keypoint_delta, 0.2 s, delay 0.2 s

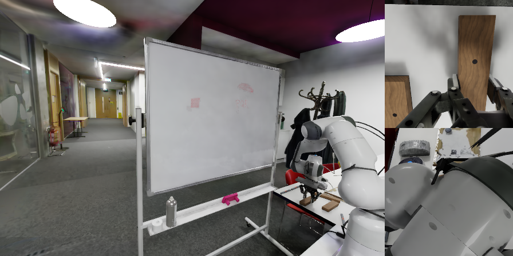R 885 649 1060, 0 100 0, -48 0 88, 39. Camera 665, 1 13 99, 100 -4 0

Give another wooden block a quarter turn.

R501498500480500535518500466
